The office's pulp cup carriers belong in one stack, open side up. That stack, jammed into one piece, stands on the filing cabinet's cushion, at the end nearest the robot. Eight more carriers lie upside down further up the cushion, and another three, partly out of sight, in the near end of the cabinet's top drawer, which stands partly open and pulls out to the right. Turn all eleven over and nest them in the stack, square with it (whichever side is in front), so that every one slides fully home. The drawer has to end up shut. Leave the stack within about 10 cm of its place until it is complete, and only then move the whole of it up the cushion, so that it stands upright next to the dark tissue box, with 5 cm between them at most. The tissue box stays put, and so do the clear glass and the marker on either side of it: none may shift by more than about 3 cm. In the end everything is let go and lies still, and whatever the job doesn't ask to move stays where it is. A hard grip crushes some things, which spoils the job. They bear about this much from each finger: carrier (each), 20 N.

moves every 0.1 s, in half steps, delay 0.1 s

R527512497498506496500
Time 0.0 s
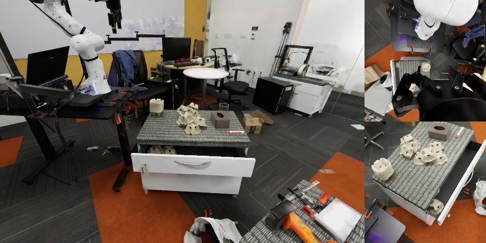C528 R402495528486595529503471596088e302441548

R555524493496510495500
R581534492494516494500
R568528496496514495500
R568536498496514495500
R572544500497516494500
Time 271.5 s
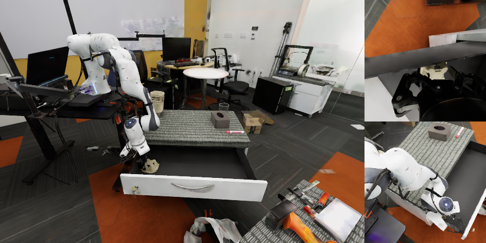C528 R442689452512598513519484597088e407529498

hold
hold
hold
hold
hold
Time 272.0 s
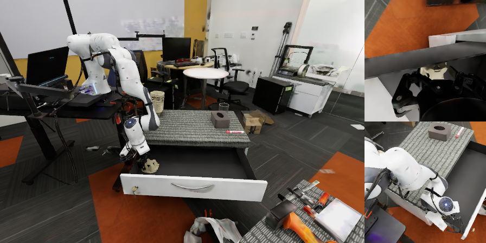C528 R441689453512598514519484597088e407528498

R501500498500498500482
R503498499500498500482
R503498499500500500485
R503500499500500500495
hold
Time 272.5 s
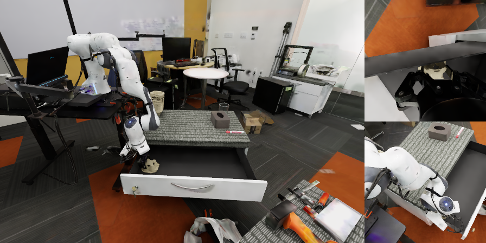C528 R442688452512598514519484597071e407528498

R499504502
R499504502
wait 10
R500502496
R500502496
R502502497
R502502497
R502502497
R502502497
R502502497
hold
hold
R503500495
R505498496
R502488497
R500480500
R497466505
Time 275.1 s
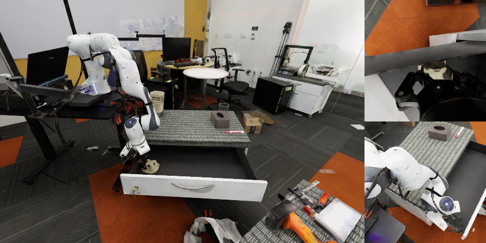C528 R442688452512598513518485597071e407528498

R497452510
R503426506514508508500
R506402506527516518500
R514366504535522527500
R520338502537524531500
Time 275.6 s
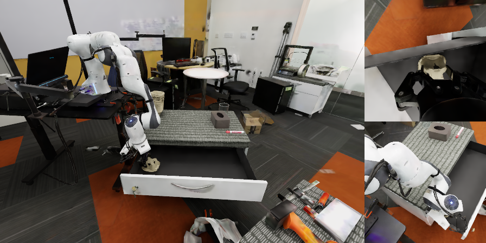C528 R444679451508597522524477594071e408522499

R523326509539526532500
R521322515539528532500
R517328526540528535500
R515332534540528535500
R513340545538526534500
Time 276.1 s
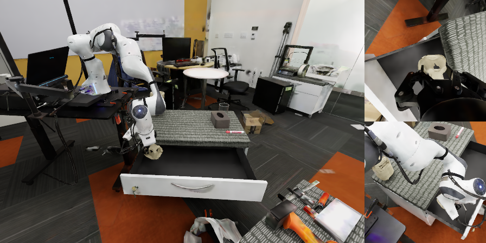C528 R451648453495589546544461581071e410509500

R512344554538526534500
R511348564538526534500
R510350573538526534500
R507356583539528532500
R505360591539528532500
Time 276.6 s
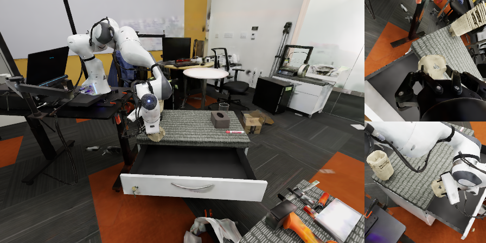C528 R456621465487573567564455562071e410501499

R502368603539528532500
R505372617540528531500
R503406590530522520500
R500438558519516511500e485446498
R495464532511512504500
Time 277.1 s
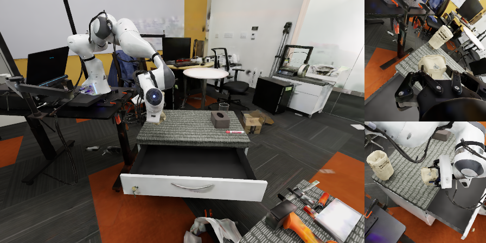C528 R458604480484557581578457545071e409495500

R494472522508510502500
R491476516506508501500
R493476512504508500500
R492478509503506499500
R491486507
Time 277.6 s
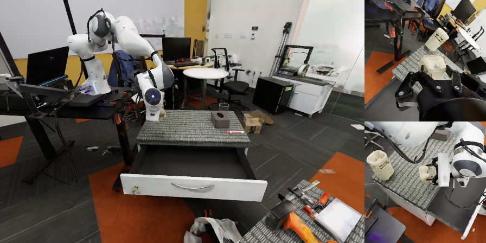C528 R458601483487554583580456541071e408493500

R492496505
R495506501
R497510501
R498510499
R499506497
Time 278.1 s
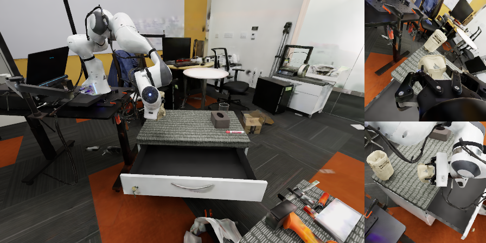C528 R457600484488554584580456540071e407489500

R500504496
R502502497
R502502497
R502502497
R502502497
R502502497
R502502497
R502502497
R499502497
R499504497
R498504499
R498504499
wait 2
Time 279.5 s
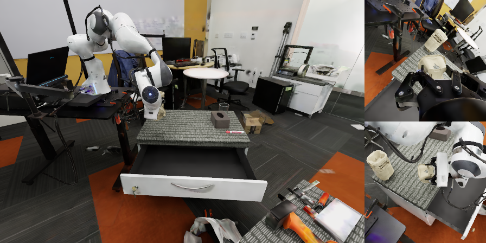C528 R457600483488554583580456540071e407490500

hold
hold
hold
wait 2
R501470542513508510500
R501442584525514517500
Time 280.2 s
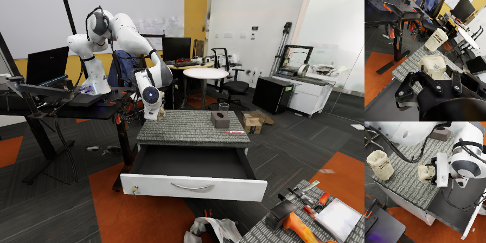C528 R457600484487553584581457540071e408490500

R505434605529520522500
R508434612528522519500
R507434611527524518500
R504442588522522513500
R502444587522522513500
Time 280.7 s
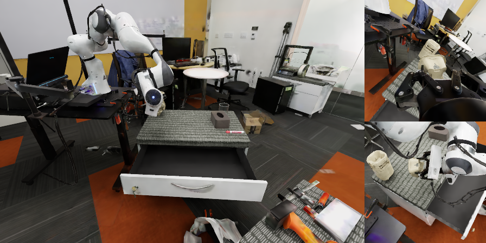C528 R457592500487538592589463528071e408487503

R501442593524524514500
R500442602525524517500
R499450588520522514500
R499450592520522514500
R499450597521522515500
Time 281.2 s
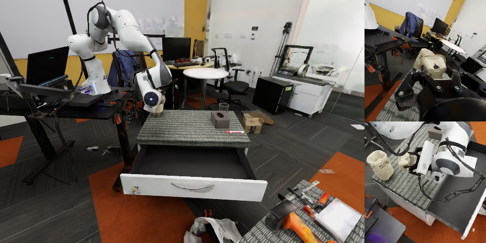C528 R456587513492525596594469516071e408482506

R498448606523524516500
R498454590520522514500
R497456591520522514500
R495456595520522517500
R495456604524524519500
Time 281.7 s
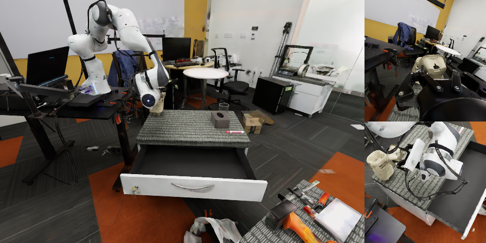C528 R456582528499512599597477504071e408477509

R495462588519520516500
R493466591519522516500
R494466594519522518500
R493466603521524519500
R495472588516520516500
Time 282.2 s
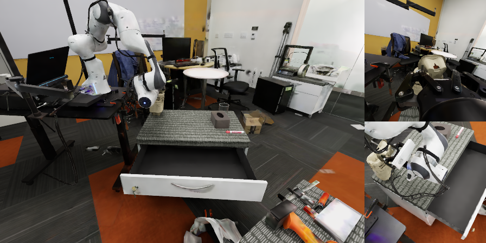C528 R454579544507498600599487493071e409475511

R492478588515520518500
R492482593517522519500
R491484602517522522500
R491488585513520517500
R490502580517522522500
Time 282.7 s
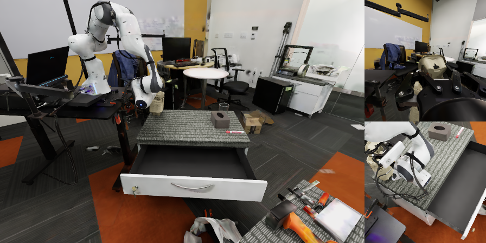C528 R452577560516486598599498484071e410475514

R491514578523526528500
R494530557519522523500
R497546537513516517500
R502544517506512510500
R508536507501510505500
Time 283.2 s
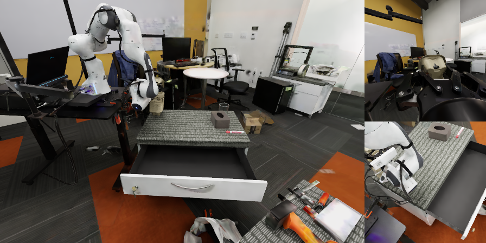C528 R449582569525479594597511477071e412479514

R512524503499508502500
R513516501498506499500
R513510501498506499500
R511508502498506499500
R510506503500506500517
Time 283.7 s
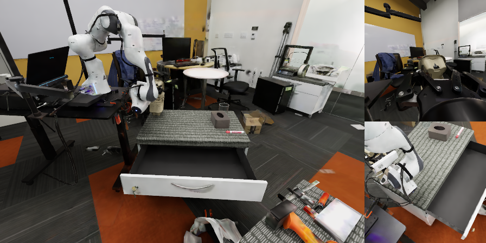C528 R450586569526479594596512476071e414483514

R507504504500506500517
R507502504500508500515
R507502504500508500506
R507502504500506500500
R502500504
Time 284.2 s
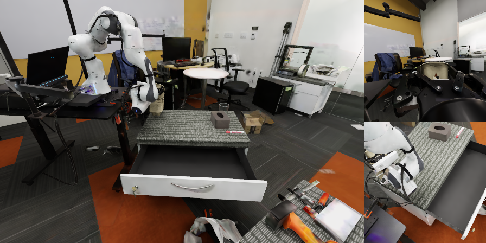C528 R451586569527478594596512475088e414484513

hold
hold
hold
hold
hold
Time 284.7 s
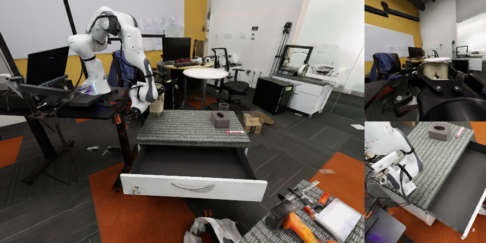C528 R451586569528478593596512474088e413484512

R499512495486494501500
R498526487471486502500
R497536482461478503500
R492536479456472504500
R489536480452466507500
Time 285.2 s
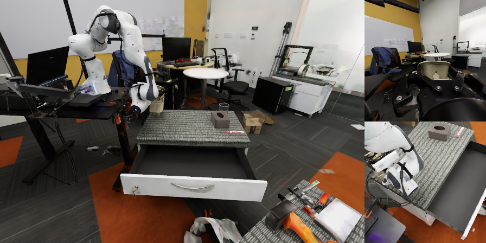C528 R451593567525492596597509475088e413481514

R489538480451466508500
R490528482465472507500
R491516483480480507500
R487508478491486507500
R485508470496488507500
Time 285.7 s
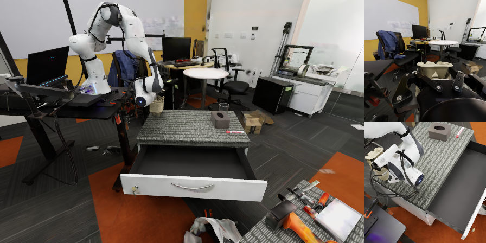C528 R451597564515512598599506484088e413475520

R486506457497490505500
R489502447499490506500
R490498434500492504500
R492494423502492504500
R499484418504492505500
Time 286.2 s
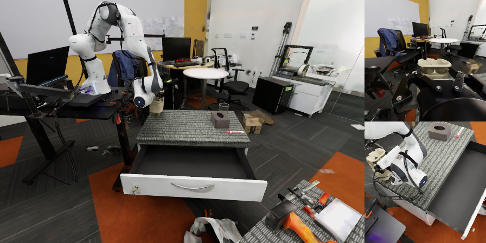C528 R450598556514515598599506485088e412474518

R506478422504492505500
R506480439504490505500
R517464443503490506500
R528448445503490506500
R523454458503490506500
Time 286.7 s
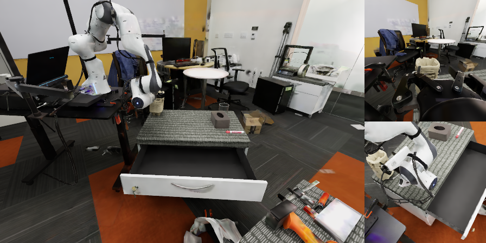C528 R453593544515514598599506484088e410474514

R510466471503488506500
R497478485503488506500
R491488492503490506500
R490490494503490506500
R490490494503490506500
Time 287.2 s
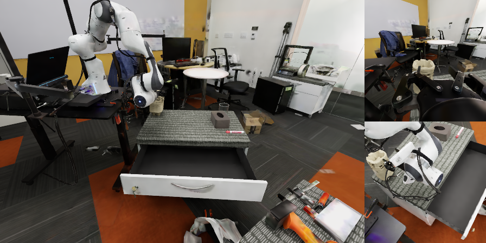C528 R456590541514514598599506485088e409474514

R492494493501492505500
R496498495
hold
R499504502
R499506502
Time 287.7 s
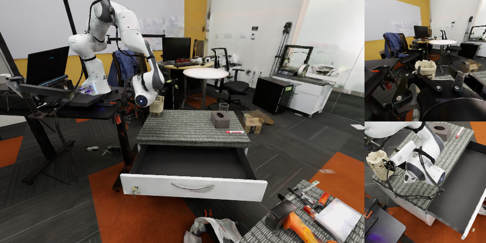C528 R455588540510513599599509488088e409474514

R499506502
R499504502
hold
hold
hold
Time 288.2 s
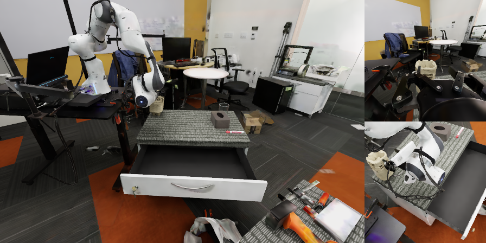C528 R454589541510513599599509489088e410474514

hold
hold
hold
R498502471491502499460
R496506440480502498460
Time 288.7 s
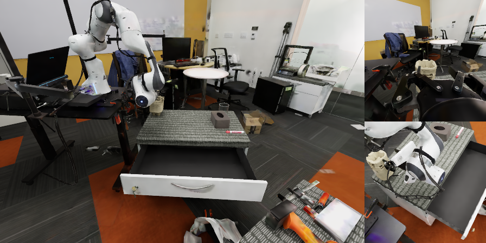C528 R454589540510514599599509489085e409474514

R494510415472500497460
R496506432477500496460
R496508432474500496463
R495514430473500495472
R493520417468500495481
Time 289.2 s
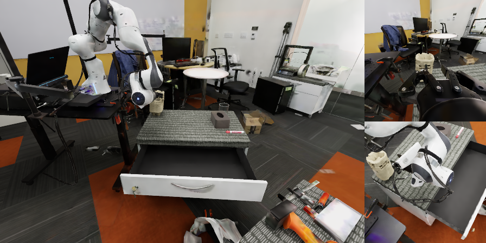C528 R453592526510527596599507487040e408473513

R494514436474500496490
R495516434473500495500
R493520429471498494500
R492524419468498495500
R493518438475498495500
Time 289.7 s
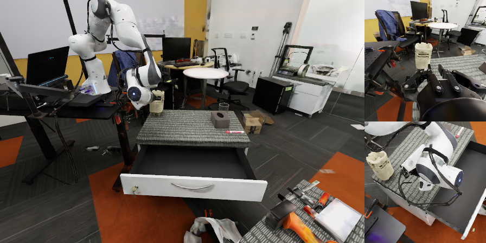C528 R452596512511542590599504486030e407471512

R494518436474500496500
R493524429471498494500
R491528416468498495500
R494520436475498495500
R495522434474498496500
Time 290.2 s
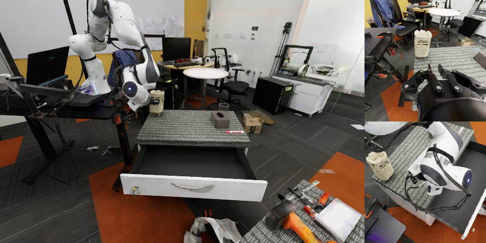C528 R451600498511556582599501486030e406471512

R493530429473498495500
R491536416468498495500
R491528437474498496500
R491532432474498496500
R490538427472498497500
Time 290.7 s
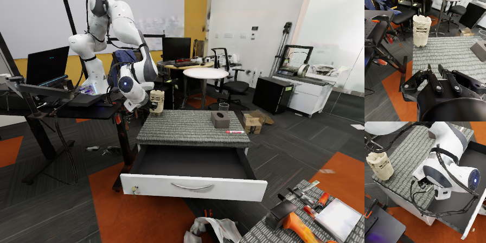C528 R450603485513567573599497486030e406471511

R491544413469498498500
R492536435476496497500
R491538432476496497500
R491542425472496497500
R489548412469498498500
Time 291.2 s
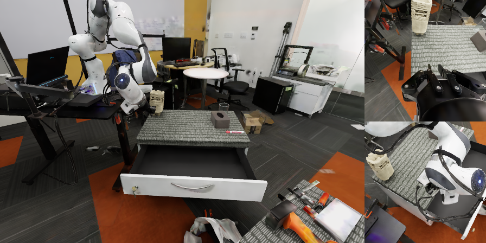C528 R449609472513578561599493487030e407472511

R491538432475498499500
R492540430475498499500
R494542424472498497500e504520486
R492548412470498496500e503524483
R493538433477498496500
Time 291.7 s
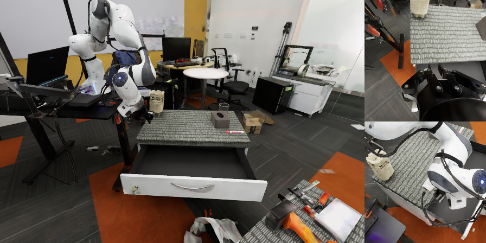C528 R447615458513587547599491489030e408475510

R493540429477500496500
R494542420474500496500
R494548408471500494500
R496540428478500494500
R495542425476502493500
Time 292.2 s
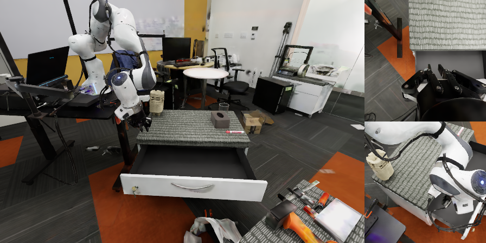C528 R446621445512594533599490492030e409479509

R497544419475502492500
R496548407470502492500
R496540428476502493500
R495544425476502493500
R495546418474502494500
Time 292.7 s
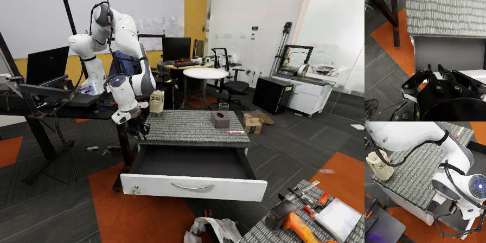C528 R445627433513597519599488493030e410485507

R495552406470502492500
R496544428476500493500
R495548425476500493500
R497550419475502492500
R498552408470502492500
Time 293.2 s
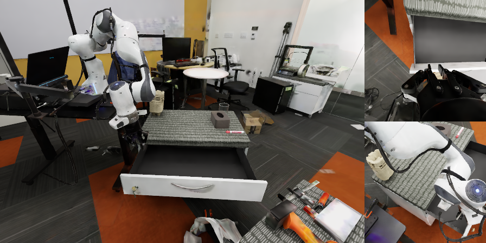C528 R444633419514599503599486496030e411493504

R498544429477502491500
R494548427476502493500
R496550421473502491500
R495556409470502492500
R493548429476502493500
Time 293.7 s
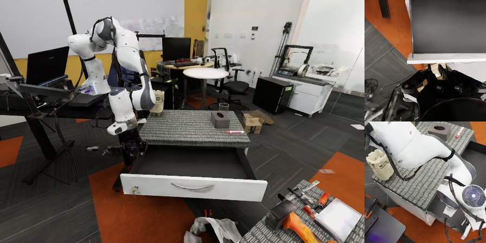C528 R443639406516598487599484499030e411503501

R493554426476502493500
R496558421472502493500
R498562413468502491500
R495554430475502492500e466582464
R493554452483502493500
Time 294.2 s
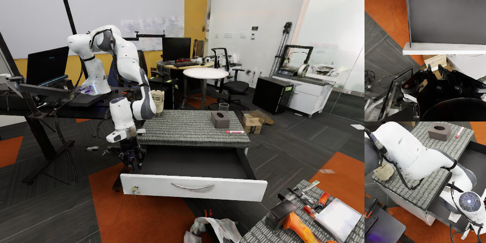C528 R443648395517595473599483502030e409515498

R493552468490502494500
R494552475493502496500
R493550480495502497500
R491548483495504497500
R490542482495504497500
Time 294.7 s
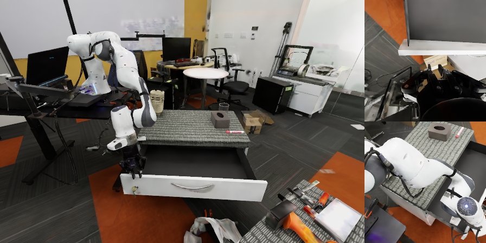C528 R444656393518594471598482503030e406524496

R488536481495506497500
R486530480495506497500e471532478
R486528480495506497500e471528478
R485526482498506496500
R487524483498506496500
